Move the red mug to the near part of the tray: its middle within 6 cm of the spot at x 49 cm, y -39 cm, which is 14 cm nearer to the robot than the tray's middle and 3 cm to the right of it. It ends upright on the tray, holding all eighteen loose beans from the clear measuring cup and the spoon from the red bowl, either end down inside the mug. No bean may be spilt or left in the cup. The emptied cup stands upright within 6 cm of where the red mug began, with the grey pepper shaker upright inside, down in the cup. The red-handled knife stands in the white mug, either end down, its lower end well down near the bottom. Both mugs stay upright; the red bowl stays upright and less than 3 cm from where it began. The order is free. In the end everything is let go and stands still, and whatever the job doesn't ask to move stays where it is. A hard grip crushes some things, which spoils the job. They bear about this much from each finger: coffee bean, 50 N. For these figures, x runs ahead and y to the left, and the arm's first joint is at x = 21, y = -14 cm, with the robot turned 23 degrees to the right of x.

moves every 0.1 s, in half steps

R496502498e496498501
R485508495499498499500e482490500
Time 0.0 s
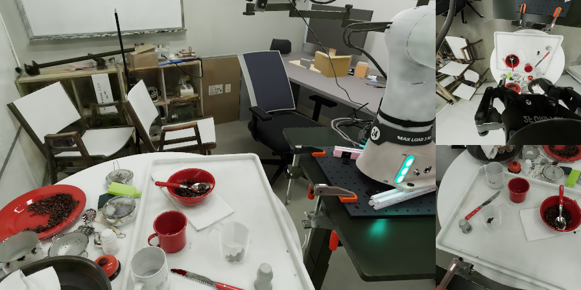C531 R519511407478596514515518403084e653450392

R467516490497498497500e463480501
R444530483493496495500e435468502
R418542475492494494500e405456502
R395556468488492492500e372450502
R377572463488492489500e344448501
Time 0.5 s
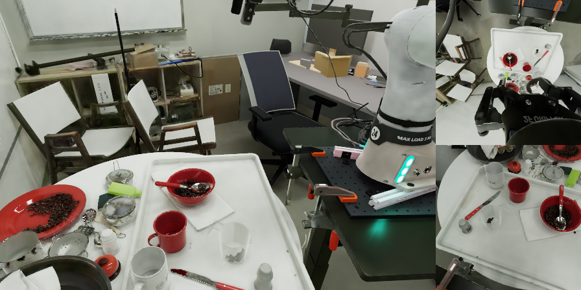C531 R510519404480597511517514402084e642446393

R365590461485490487500e319452502
R355610459485490487500e297462503
R348630457482492486500e282476503
R348652457482494486500e270496503
R352672459482494486500e265516500
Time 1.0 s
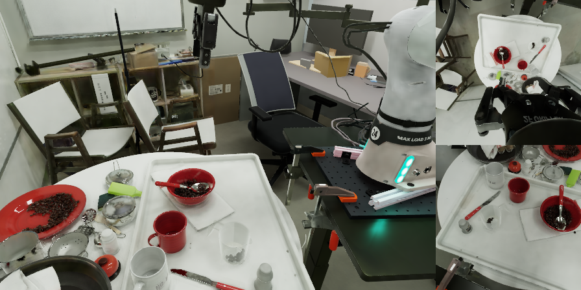C531 R488542396487599501521504402084e611441393

R360690459484496485500e265540500
R373706461485496487500e271562500
R386716463485498487500e279582500
R403722467485500489500e295598500
R418722472486502491500e312612500
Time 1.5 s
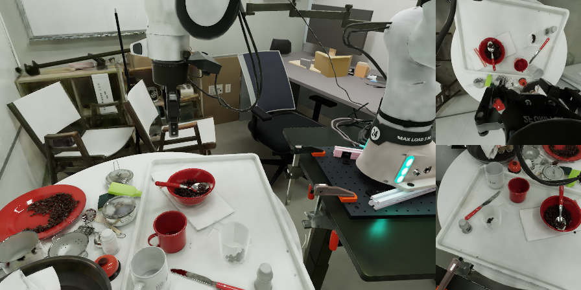C531 R472581390496600493521494402084e574451393

R436718477488504492500e333620500
R451706479490504492500e357622500
R464690481492504494500e378620500
R474666483493504495500e400612499
R479638486493502498500e422598500
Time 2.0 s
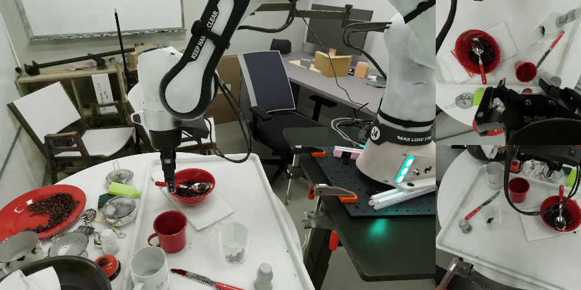C531 R470618387503599489517488402084e550470393

R482604489494502500500e443578500
R479568492e462556500
R478532493e479532500
R475508493
R478496493
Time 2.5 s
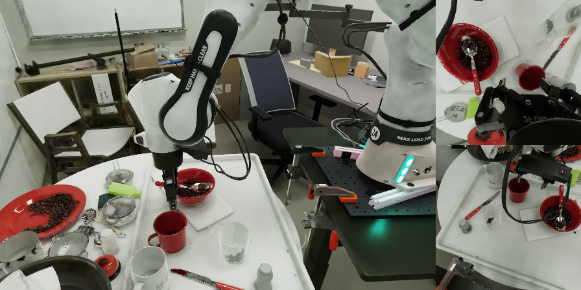C531 R470630387504599488516487402084e544479393

R479494495
R485496495
R486496496
R489498497
R492500497
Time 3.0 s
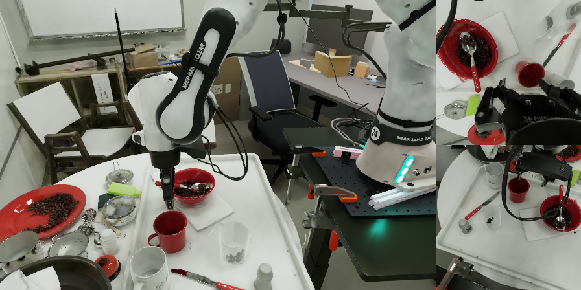C531 R468629386502599487516487402084e544479393

R496502498
hold
hold
hold
hold
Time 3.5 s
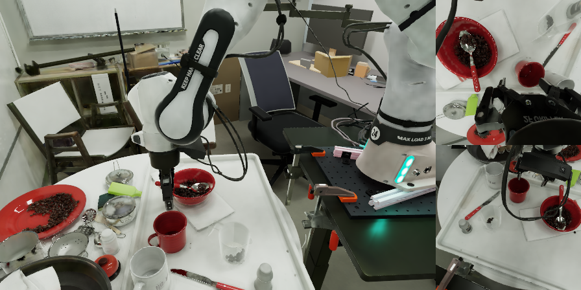C531 R467630386502599486517486402084e543480393

hold
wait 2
R496524498499500499460
R493542495499500499460
R492556494500500500460
R489560494500500500466
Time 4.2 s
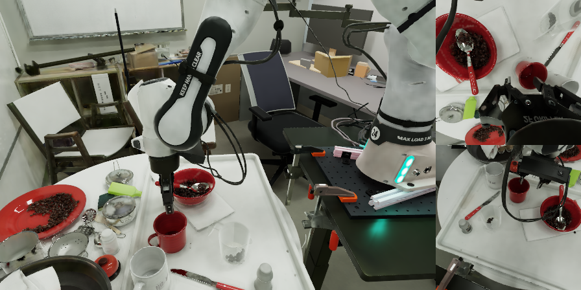C531 R467633385503599486517486402061e542482393

R489554494500500500476
R489542494500500500486
R490530495
R496522496
R499518496
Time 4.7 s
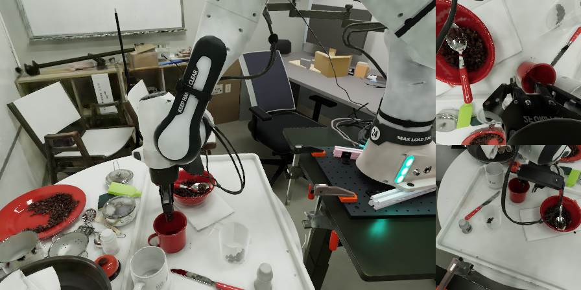C531 R467642385503599486516486402037e539489393

R503518497
R504518496
R503516497
R501510499
R499504499
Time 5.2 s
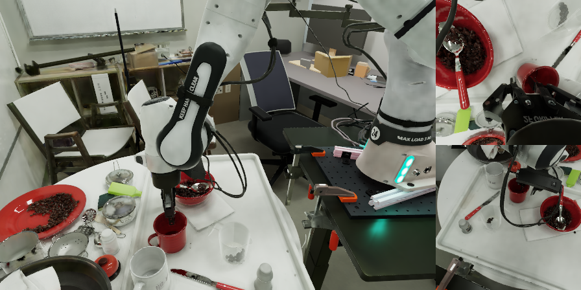C531 R467644384503599486516486402037e538490392

hold
hold
hold
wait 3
R501500499500500500464
R501500499500500500464
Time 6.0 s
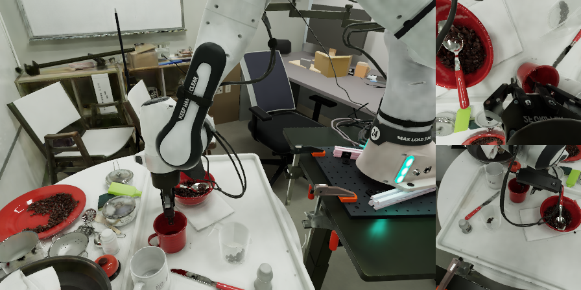C531 R467644384503599486516486402028e538491392

R501500499500500500467
R501500501500500500478
R501502501500500500487
R501500501500500500493
R501500501500500500493
R501500501500500500493
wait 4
R501488501
R501476501
R507454505
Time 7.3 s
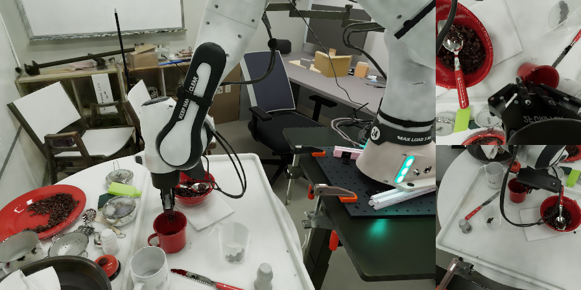C531 R467644384503599486517486402008e538490393

R511432506
R521412511
R532400514
R547398519
R557398521
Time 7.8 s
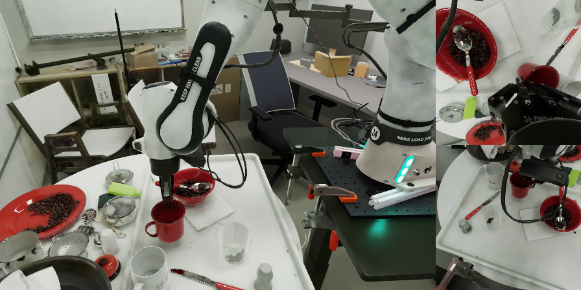C531 R466635386500599486516486402008e541483393

R568398527
R575396529
R563418522
R552440513
R538460503
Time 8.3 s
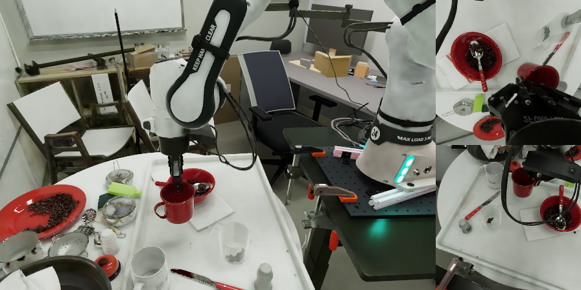C531 R473622390501599486516486402008e549471395

R530474500
R524480500
R520482498
R516480499
R511482501
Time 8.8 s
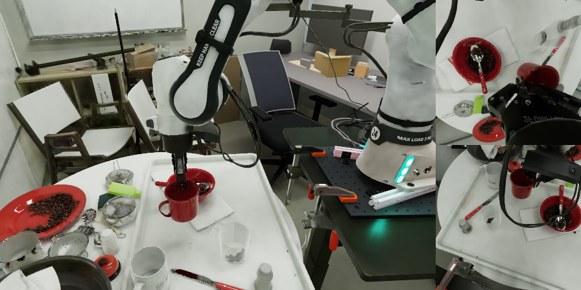C531 R476621390502599486516486402008e551470395

R506488500
R503496500
hold
R499506499
R497506500
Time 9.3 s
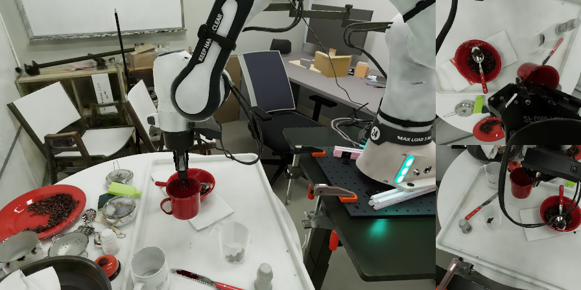C531 R477619390503599486517486402008e552468395

R496506501
R496504501
R496504501
R494504500
R494504500
R494504500
R517510519500506500493
R541516536500510500493
R562522554501514501493
R557516548501510501493
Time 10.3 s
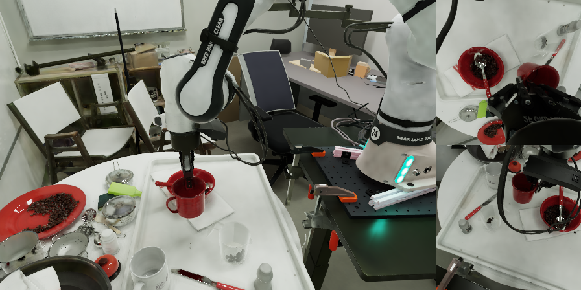C531 R481621393503599486512486402008e552468396

R563512551501510501493
R565506551500512503493
R572504556500514503493
R560496543500510503493
R563494543498510504493
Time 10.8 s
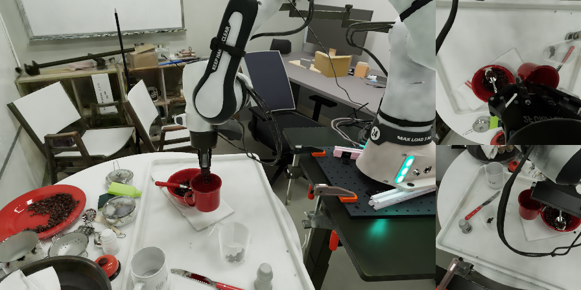C531 R493626405503599486504486401008e553467401

R564494541500512506493
R574496546500512506493
R560494537500510503493
R563496540500510503493
R563496543498512504493
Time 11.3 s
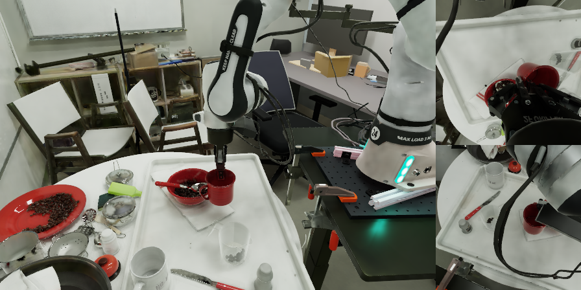C531 R503629413502599486497486401008e555466406

R570498547500512506493
R558496537500510506493
R560496540501510504493
R562496541501510504493
R560496540500510503493
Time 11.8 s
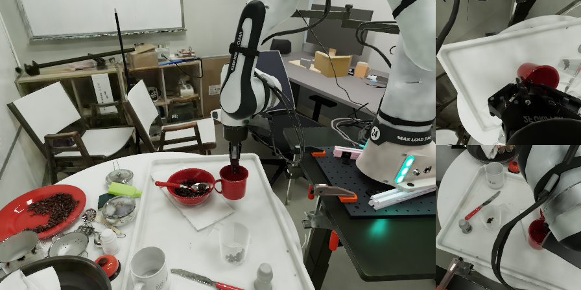C531 R516631423500599486488486402008e558466415

R559504541500510503493
R556512541501510504493
R538532530501508504493
R526554520501506504493
R510554508
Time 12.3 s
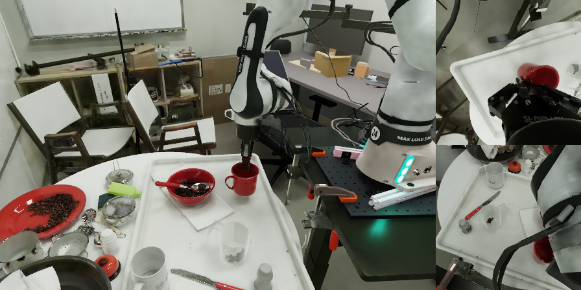C531 R526636431499599487482487403008e560468423

R499548499
R489540497
R483534496
R485526498
R487520498
